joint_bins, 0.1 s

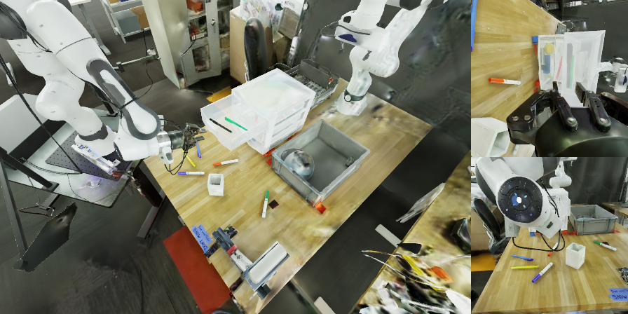R joints 21 10 -33 -143 105 118 -58, 553 70 240, 56 74 -37, 25 27 93, 34. Camera 861 -492 924, -16 57 -81, 97 26 0

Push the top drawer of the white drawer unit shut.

130 130 131 132 133 131 129 105
